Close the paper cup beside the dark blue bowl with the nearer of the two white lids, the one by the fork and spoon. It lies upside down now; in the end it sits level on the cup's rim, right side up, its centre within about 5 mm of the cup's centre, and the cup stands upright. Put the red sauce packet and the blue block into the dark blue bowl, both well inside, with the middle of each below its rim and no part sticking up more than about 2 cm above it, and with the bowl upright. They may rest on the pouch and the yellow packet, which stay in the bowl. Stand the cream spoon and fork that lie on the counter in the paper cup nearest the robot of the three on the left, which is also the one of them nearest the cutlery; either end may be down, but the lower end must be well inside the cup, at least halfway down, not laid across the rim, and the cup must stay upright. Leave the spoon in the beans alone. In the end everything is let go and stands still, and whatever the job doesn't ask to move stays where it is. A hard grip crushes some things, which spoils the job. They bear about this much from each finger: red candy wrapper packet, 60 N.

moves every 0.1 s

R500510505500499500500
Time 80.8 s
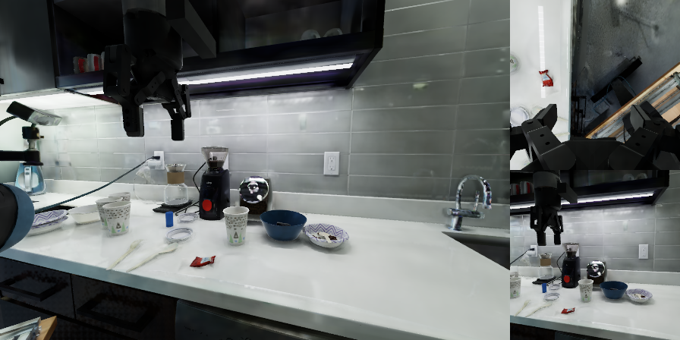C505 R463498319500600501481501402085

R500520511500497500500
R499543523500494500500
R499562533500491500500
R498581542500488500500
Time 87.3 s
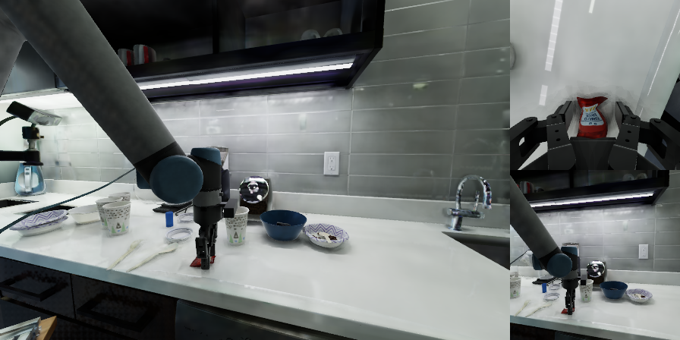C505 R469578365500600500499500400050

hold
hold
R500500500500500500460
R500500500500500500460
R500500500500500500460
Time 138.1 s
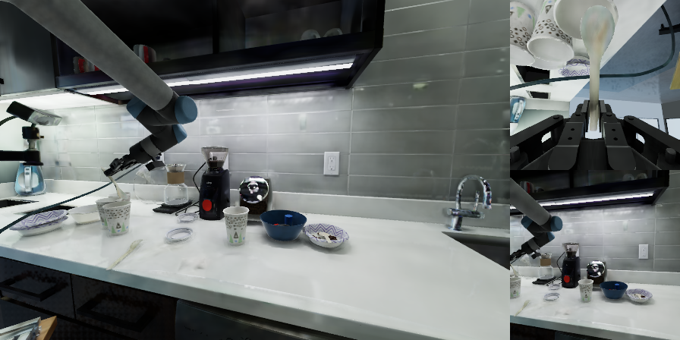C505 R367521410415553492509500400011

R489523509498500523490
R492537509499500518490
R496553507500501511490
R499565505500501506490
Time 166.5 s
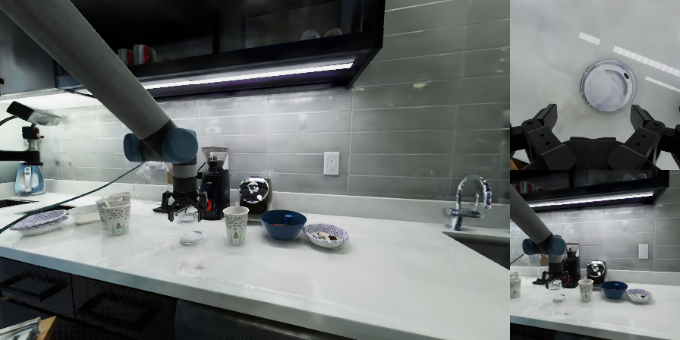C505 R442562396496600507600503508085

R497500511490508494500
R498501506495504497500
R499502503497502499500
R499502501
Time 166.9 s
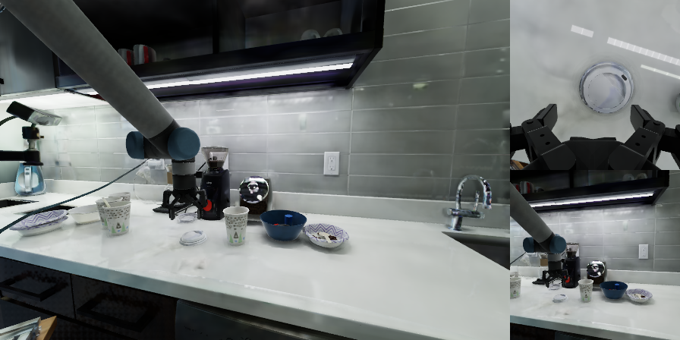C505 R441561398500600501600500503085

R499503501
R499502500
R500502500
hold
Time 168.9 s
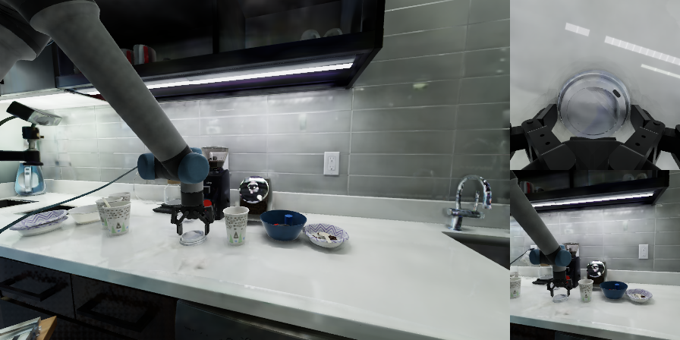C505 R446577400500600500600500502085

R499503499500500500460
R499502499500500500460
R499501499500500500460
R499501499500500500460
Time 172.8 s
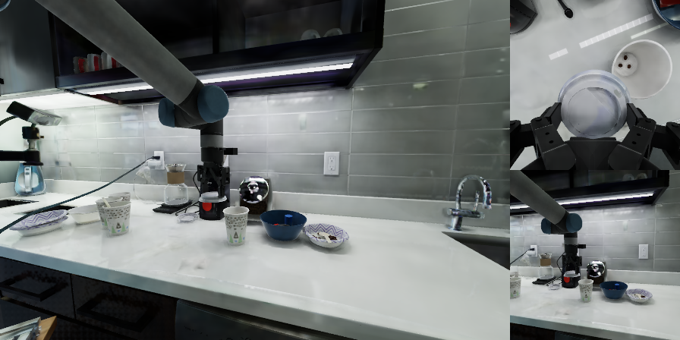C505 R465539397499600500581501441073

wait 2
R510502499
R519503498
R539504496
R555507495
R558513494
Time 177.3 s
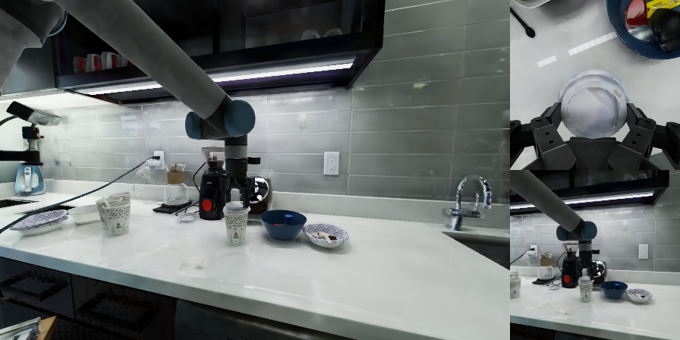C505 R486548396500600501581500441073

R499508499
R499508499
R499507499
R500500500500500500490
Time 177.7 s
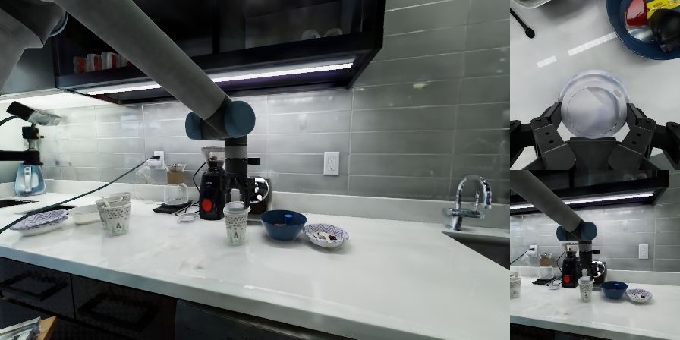C505 R486548396500600501581500441073

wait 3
R499501499
R498501498
R498501498499500501490
R498502498
R499503499
R499503499
R500504500
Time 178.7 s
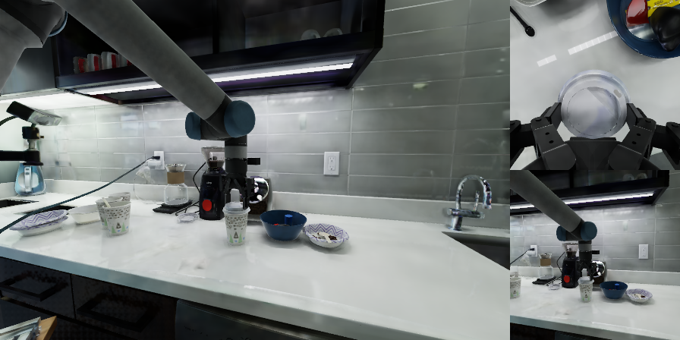C505 R485548395500600500581500441073

R500504500
R500505500
R500505500
R500505500
R500504499
R499504499
R499504499
R499503499
R500503499
R500501500
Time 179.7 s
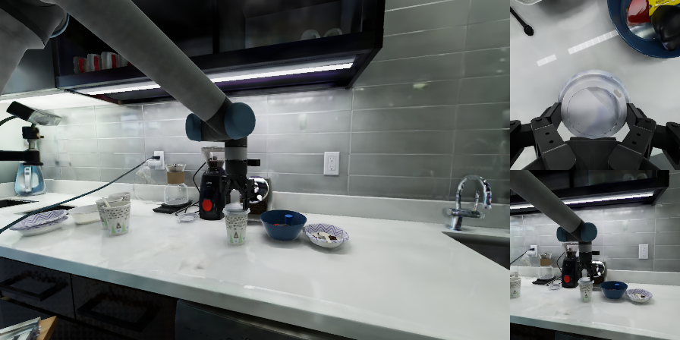C505 R485549395499600500581500441073

hold
hold
hold
R500499500500500499514
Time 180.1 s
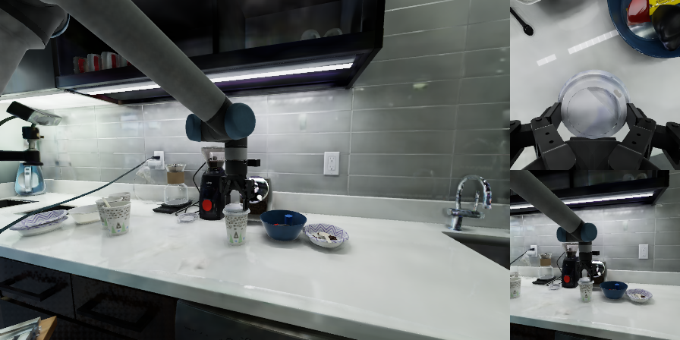C505 R485549395499600500581500441073

R500499500500500499512
R500499500500500500512
R500499500500500500512
R500499500500500500508
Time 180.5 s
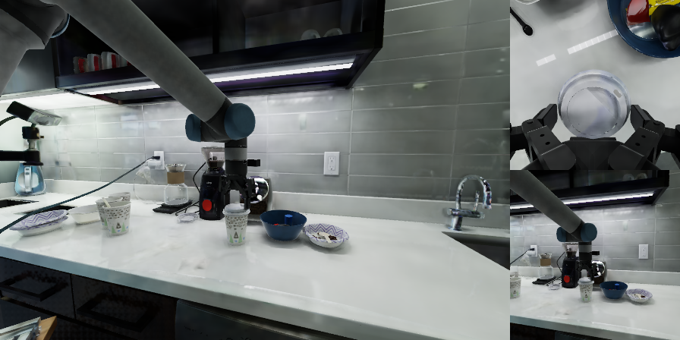C505 R485549395500600500581500441085

hold
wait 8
R500487500
R499475499
R493455491
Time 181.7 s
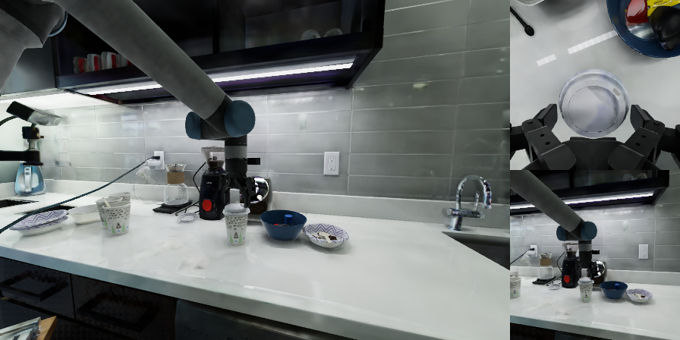C505 R485547395500600500581500441085

R488438484
R486438481
R486443480
R489460484
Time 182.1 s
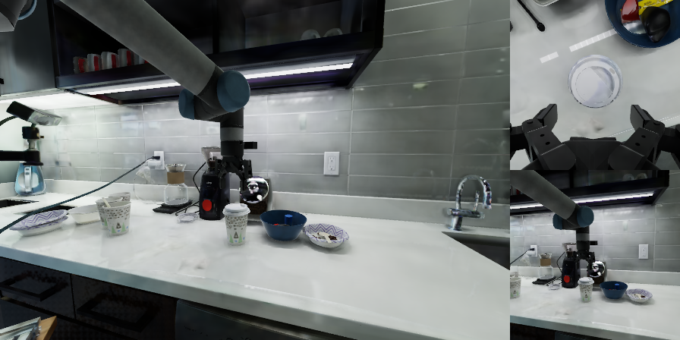C505 R482533391500600500581500441085

R493475489
R496486493
R499493496
R500497498
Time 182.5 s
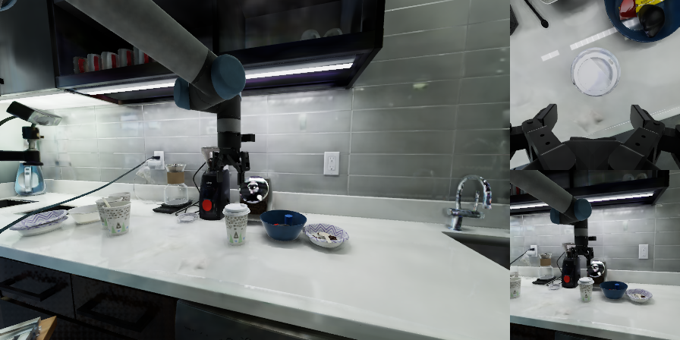C505 R481528389500600500581500441085

hold
hold
hold
hold
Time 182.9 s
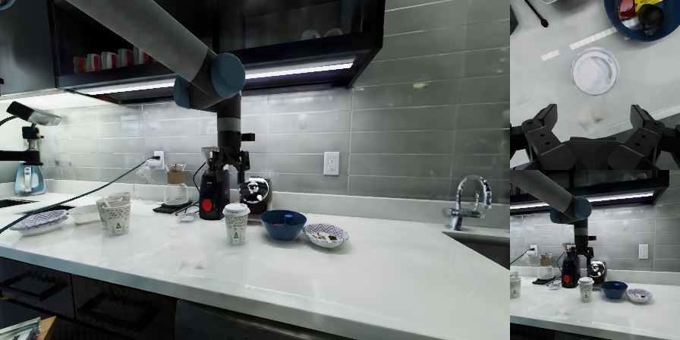C505 R481528389500600500581500441085

hold
hold
hold
hold
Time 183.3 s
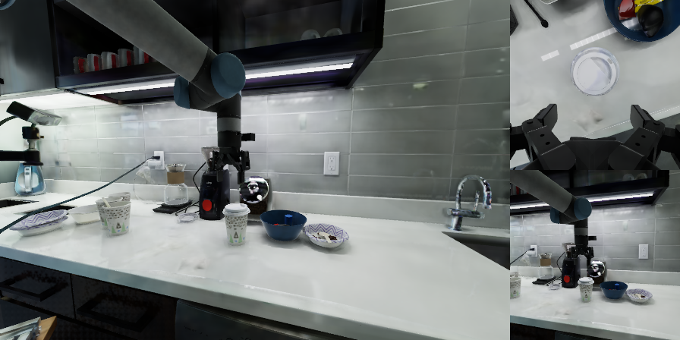C505 R481528389500600500581500441085

hold
hold
hold
hold
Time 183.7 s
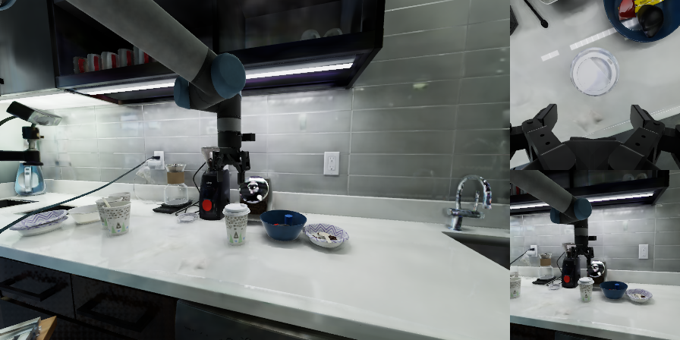C505 R481528389500600500581500441085

done
